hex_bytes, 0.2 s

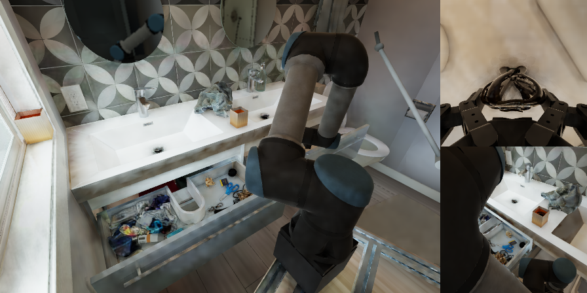R 381 743 947, 0 100 0, -7 0 -100, 72. Camera 522, 0 55 83, 100 0 0

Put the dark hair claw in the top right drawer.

8017FE7FB8008008009DA
